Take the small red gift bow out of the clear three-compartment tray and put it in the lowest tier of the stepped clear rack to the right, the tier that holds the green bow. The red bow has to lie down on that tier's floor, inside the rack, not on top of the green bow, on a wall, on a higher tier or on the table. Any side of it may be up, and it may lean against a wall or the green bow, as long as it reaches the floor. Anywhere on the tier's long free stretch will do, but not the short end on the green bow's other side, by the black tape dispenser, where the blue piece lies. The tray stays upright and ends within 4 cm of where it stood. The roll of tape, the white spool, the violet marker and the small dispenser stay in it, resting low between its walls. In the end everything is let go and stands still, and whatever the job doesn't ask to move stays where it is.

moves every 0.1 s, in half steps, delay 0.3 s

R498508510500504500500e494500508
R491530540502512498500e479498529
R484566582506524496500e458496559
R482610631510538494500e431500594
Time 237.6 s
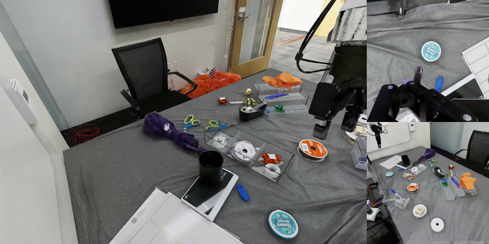C537 R567571321493595471409482462088e656473264

R487654666514548490500e406508627
R497690686516554486500e384522649
R511712692519558481500e372538660
R508656638514540484500e401536619
R516652632518538483500e403548613
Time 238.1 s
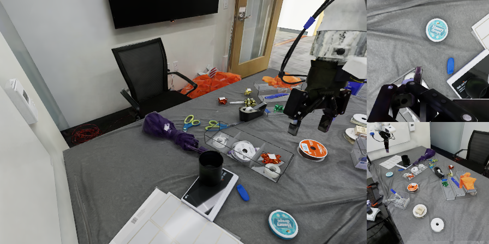C537 R566589342489597480403485482088e647474276

R524646629522538483500e409556605
R538646631526538483500e413564599
R543636613522532485500e420564588
R532602585516522490500e438554566
R512558554510512494500e459536539
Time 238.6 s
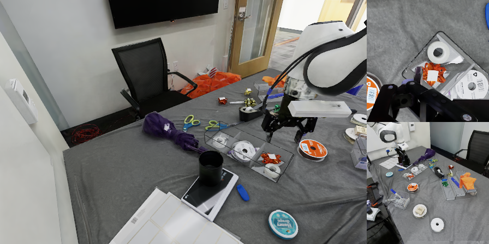C537 R571618365494600492400495506088e631480296

R497520534508506496500
R489498522506504498500
R490490516506504498500
R494492514
R498494512
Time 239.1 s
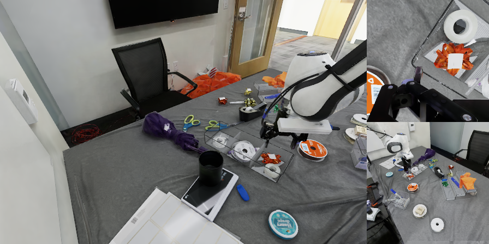C537 R577635376499600499401499517088e622488307

R500496510
R500498506
hold
hold
hold
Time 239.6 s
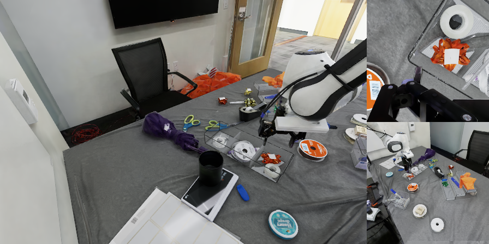C537 R576634378500600501402500518088e622488306

hold
R498520492500500500482
R495540482500500500482
R495558482500500500484
R498566484498500500495
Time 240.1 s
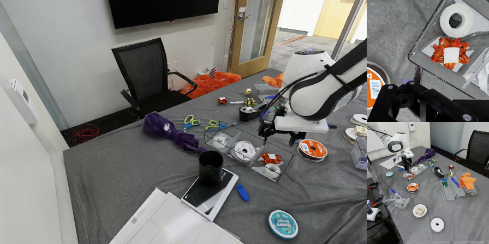C537 R576634378500600501402500518087e621488307

R498562488
R496548492
R492538494
R490528496498502506500
R490526498498502506500
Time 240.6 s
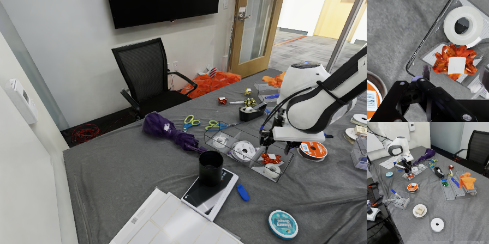C537 R577642376502600502401501517070e618491309

R490524498496504506500
R492524498496502506500
R492524498496502506500
R492518498496502506500
R492514498496502506500
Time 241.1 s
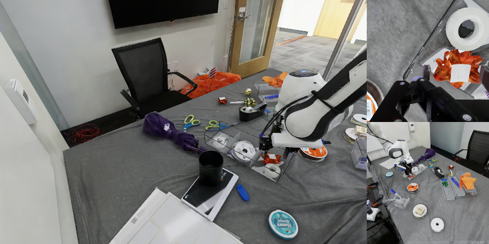C537 R577647376502600502401501517070e615494311

R492508498496502506500
R492506498496502506500
R492504498496502504460
R492504498496502504460
R494504498496500504460
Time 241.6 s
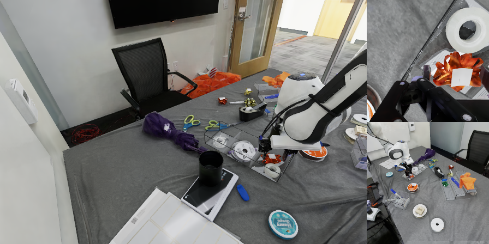C537 R577649376502600502402501518070e614495313

R498502498498498502460
R500500500498498502460
R502498498498498500462
R502500498500498500472
R504500496500500498479
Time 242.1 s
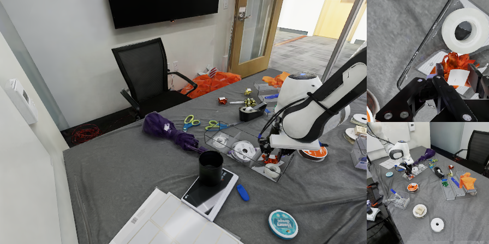C537 R576649376500600501402499519033e615496313

R504500496500500498479
R504500496500500498479
R504500496
R504500496
R504500496
R504500496
R504500496
R504500496
R504500496
R504500498
R504500498
R506488496
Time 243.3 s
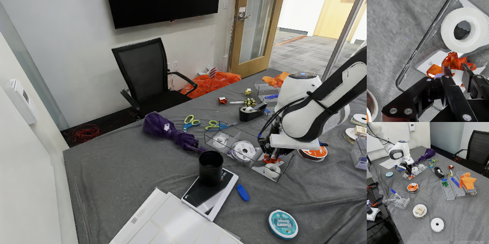C537 R575649376499600501402499518021e615496313

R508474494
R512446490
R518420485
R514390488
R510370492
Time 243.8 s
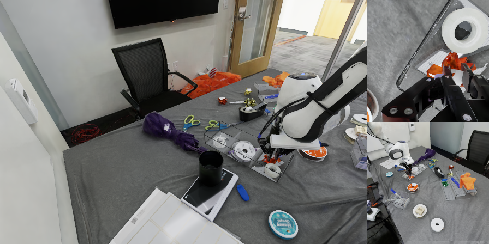C537 R576649376500600501402500518021e615495312

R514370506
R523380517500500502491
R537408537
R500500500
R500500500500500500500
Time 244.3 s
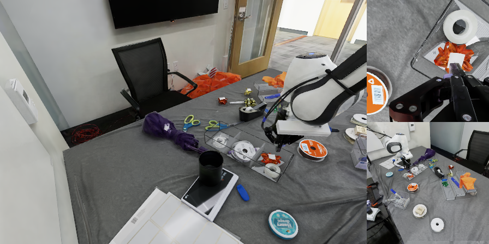C537 R578633376500600501402500518001e621487306

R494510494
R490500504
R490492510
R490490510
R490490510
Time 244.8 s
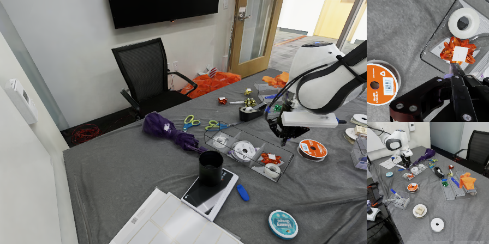C537 R580629376501600499402501518000e625485303

R482496509504504504540
R476500509504508504540
R472504507504510504540
R472508507504512504540
R472512507504512504540
R472514507504512504540
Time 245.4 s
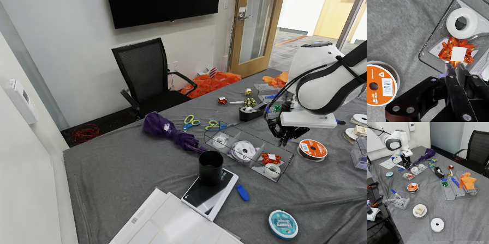C537 R579629376501600500402501520016e624485303

R472516507504512504540
R476512509504510504539
R480508509502506504529
R482504511502504504520
R484502510502504504511
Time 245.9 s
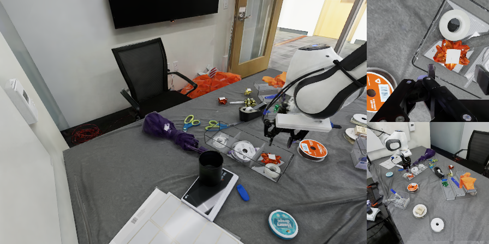C537 R577630376500600501403500526063e623485303

R484502510
R486504508
R488504506
R492504504
R494502502
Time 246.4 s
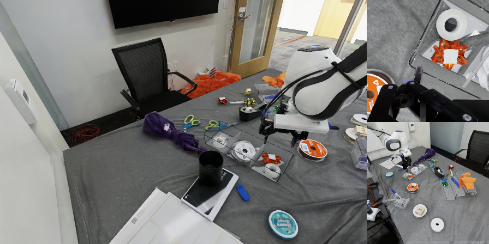C537 R576631376500600502404499527088e623486303

hold
hold
hold
hold
hold
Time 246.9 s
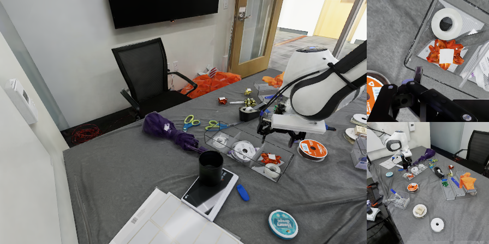C537 R574631377499600502404498528088e621487304

R510526496498498498485
R516550492496498498485
R516552492498498498487
R512560494
R510556498
R506552500
R506540502
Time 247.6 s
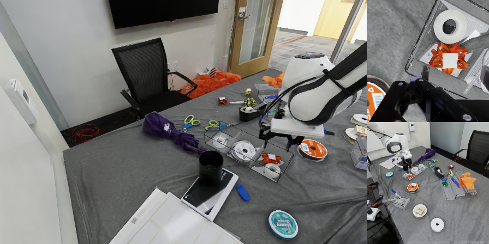C537 R575636376500600502404499529073e620488306

R504534504
R502528506
R502524506
R502522506
R502520506
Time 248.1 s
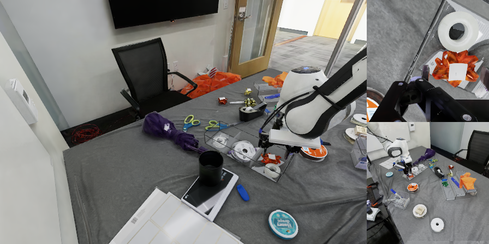C537 R576645375500600502405500530073e616493310

R502520506
R502514504
R502510504
R502504504
R502502504
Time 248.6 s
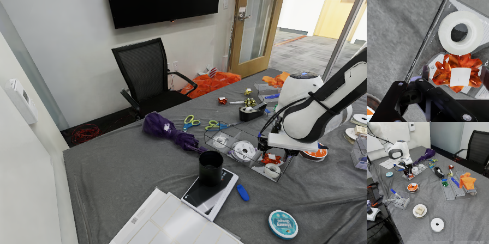C537 R576649375500600502405500530073e614495312

R502500504498494502460
R502500504498494502460
R504498504498496500460
R504498502500498500460
R502498500500500500460
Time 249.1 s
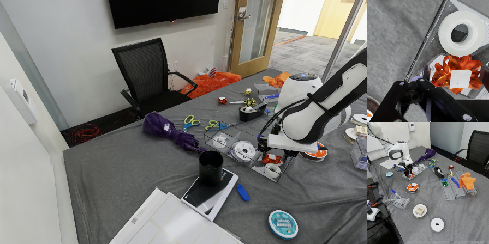C537 R576649375500600501404499528060e614495312

R500498498500500500460
R500498496498500500469
R502498496498500500479
R504498496498500498479
R504498496500500498479
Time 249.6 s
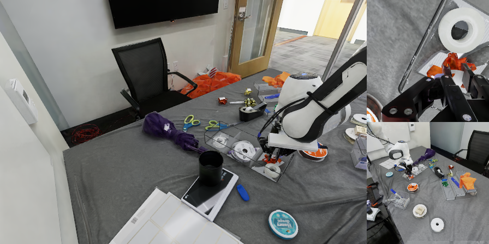C537 R576649376499600501404499528021e615495313

R504498496
R504498496
R504498496
R504498496
R504498496
R504498496
R504498496
R504498498
R504498498
R504486496
R506472496
R510444492
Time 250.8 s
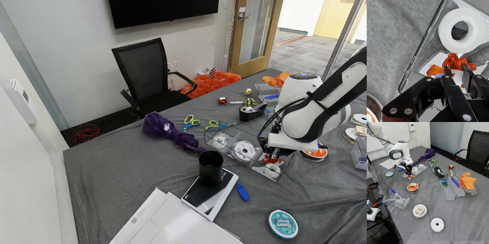C537 R576649376499600501404499527021e615495312

R512420490
R510394492
R508378494
R514382508
R521394521
